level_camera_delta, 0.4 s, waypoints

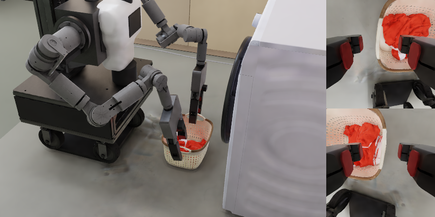R 84 1214 1443, 21 95 21, -23 26 -94, 106. L 175 1215 1703, -6 98 -17, -32 -18 -93, 106. Camera 1372, 0 56 83, 100 0 0

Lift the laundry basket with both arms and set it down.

R502504500500500500500 L500505499500500500500
